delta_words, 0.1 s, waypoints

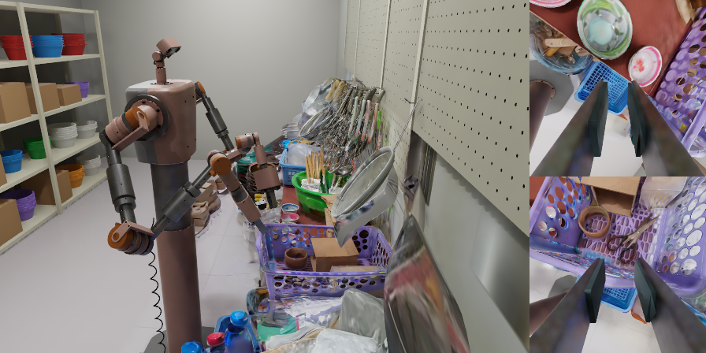R -9 605 1163, 48 87 14, 28 0 -96, 26. L 35 681 1515, 25 90 -35, 50 -43 -75, 16. Camera 819, 0 34 94, 100 0 0

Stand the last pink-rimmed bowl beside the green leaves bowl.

R right 0 tipaway 0 open 1 L up 1 near 2 tipaway 0 open 1
